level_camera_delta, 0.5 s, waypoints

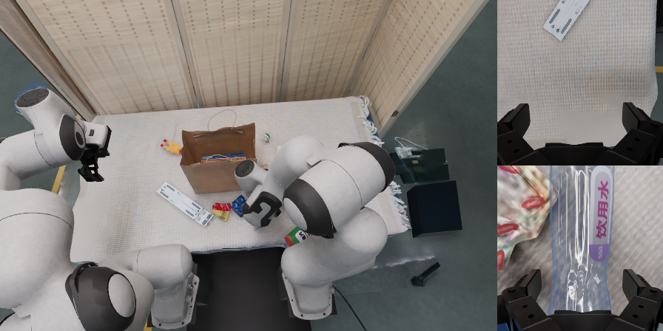R 69 1096 381, 28 96 -8, 70 -26 -66, 76. L -480 791 421, 0 100 0, 4 0 -100, 85. Camera 1132, -1 88 47, 100 1 0

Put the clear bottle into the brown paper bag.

R502501501501502499501 L500500500
